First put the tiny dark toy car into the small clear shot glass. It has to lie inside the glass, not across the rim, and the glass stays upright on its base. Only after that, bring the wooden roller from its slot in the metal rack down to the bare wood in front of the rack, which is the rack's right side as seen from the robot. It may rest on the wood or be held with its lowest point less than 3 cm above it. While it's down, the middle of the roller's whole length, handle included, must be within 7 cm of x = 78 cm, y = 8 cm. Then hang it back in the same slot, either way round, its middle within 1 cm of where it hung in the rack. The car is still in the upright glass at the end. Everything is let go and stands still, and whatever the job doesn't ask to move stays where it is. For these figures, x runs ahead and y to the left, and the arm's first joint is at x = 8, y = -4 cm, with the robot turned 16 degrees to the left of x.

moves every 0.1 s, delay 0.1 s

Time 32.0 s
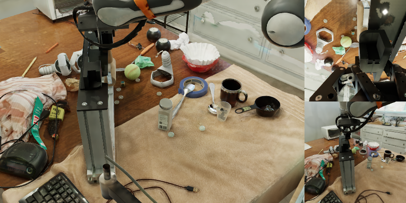C539 R463646505498590543400501492044e573582423

R478512498
R478512498
R479512497
R481511497
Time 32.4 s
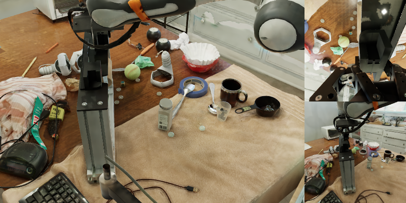C539 R460647505498590544400501492044e571584424

R484511497
R486510497
R488509497
R489508497
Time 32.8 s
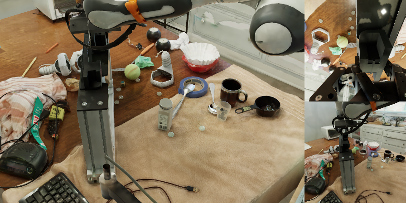C539 R459647505498590544400501492044e569586424

R489508497
R490508498
R493506499
R496503500
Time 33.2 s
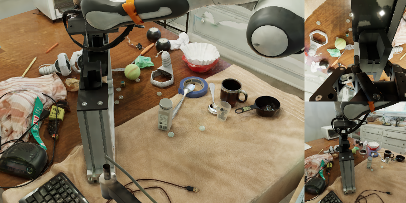C539 R456649504497591542400500492044e568588425

hold
hold
hold
R502499500
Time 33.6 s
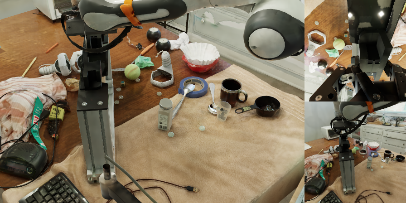C539 R455649504497591542400501491044e567589425

R502499500
R502499500
R502499500
R502499500
R502499500
R502499500
R502499500500501500526
R502499500500501500526
R502499500500501500526
R502500500500501500520
